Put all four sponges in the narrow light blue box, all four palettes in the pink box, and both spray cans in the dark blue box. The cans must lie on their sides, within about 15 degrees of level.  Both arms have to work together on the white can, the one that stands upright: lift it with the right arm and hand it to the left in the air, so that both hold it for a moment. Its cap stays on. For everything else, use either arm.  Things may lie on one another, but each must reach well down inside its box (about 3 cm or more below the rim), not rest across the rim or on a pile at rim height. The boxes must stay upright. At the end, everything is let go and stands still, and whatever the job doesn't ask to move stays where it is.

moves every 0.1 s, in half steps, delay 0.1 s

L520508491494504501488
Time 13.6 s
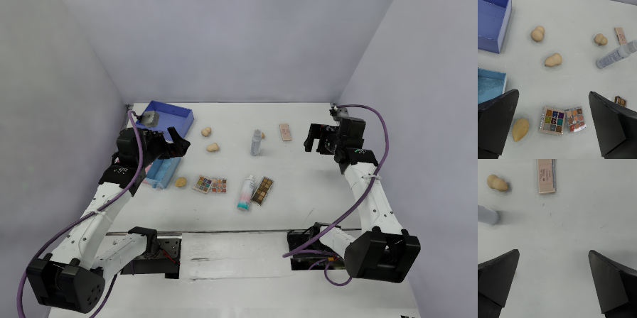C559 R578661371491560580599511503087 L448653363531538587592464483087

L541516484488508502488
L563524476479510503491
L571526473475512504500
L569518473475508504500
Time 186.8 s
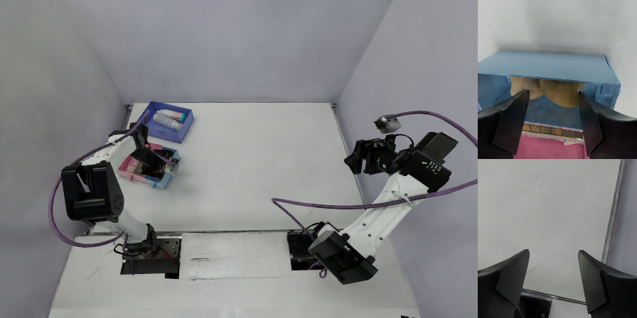C559 R595638341481558579597500524061 L422697357535593508472518406060

hold
hold
hold
L502496502
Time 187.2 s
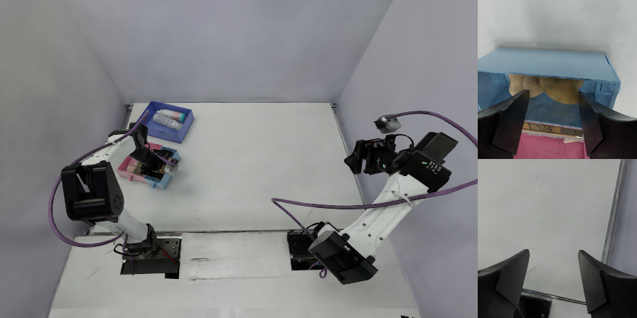C559 R595638341481558579597500524061 L422697357534594508472518406060

L502496502
L502496502
L501496504
L501496504
L501496504
L501496504
L499496504
L499496504
L500498502
L500498502
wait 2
L500480500
L500458500
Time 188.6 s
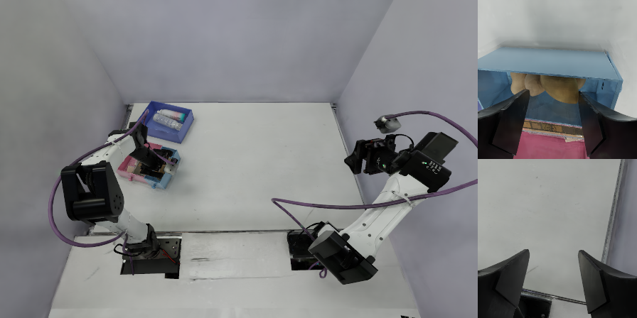C559 R595638341481558579597500524061 L421696358534594508472519406060

L501432494
L503414484
L505406458
L506402438
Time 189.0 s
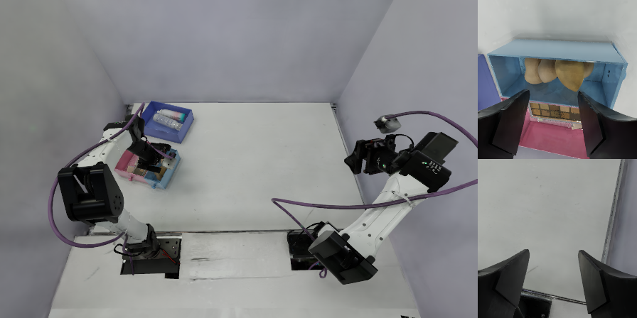C559 R595638341481558579597500524061 L421687360534594511472521406060

L506418428494500499500
L505436430492500499500
L505464446492500499500
L504484464492500499500
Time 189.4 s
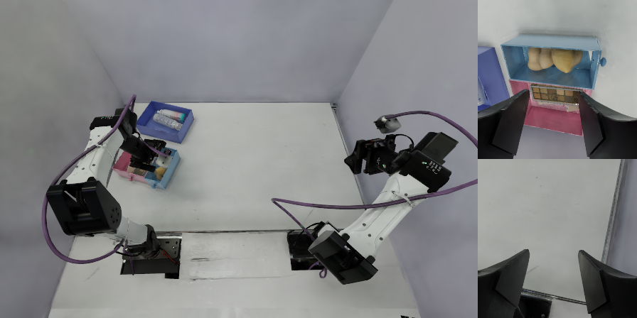C559 R595638341481558579597500524061 L422675354533594512472522406060

L502494476494500499500
L501496484
L502496488
L502494488
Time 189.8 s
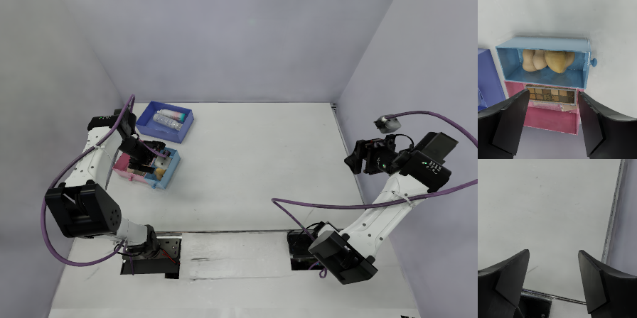C559 R595638341481558579597500524061 L422674351534594509472519406060

L502494490
L501496492
L501498496
hold
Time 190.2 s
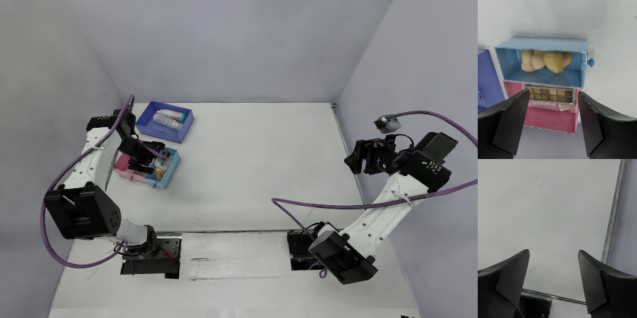C559 R595638341481558579597500524061 L422673350534594509472519406060

hold
hold
hold
hold
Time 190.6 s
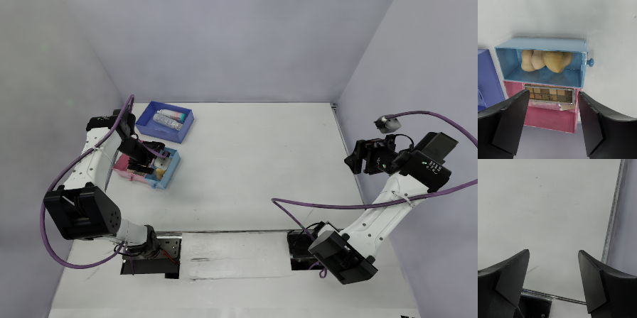C559 R595638341481558579597500524061 L422673350534594509472519406060

hold
hold
hold
hold
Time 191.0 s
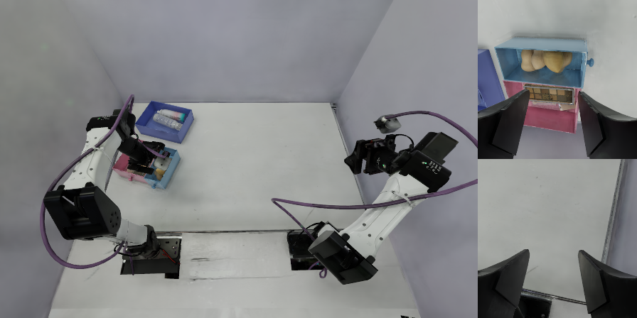C559 R595638341481558579597500524061 L422673350534594509472519406060

hold
hold
hold
hold
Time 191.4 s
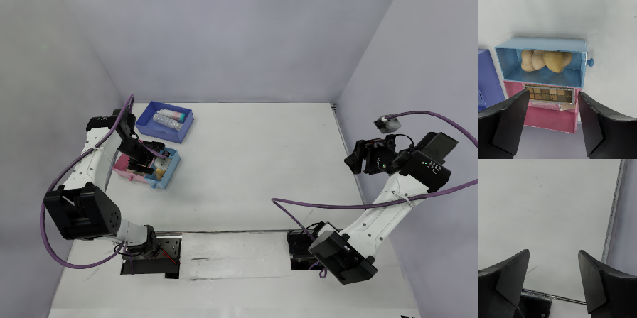C559 R595638341481558579597500524061 L422673350534594509472519406060

done
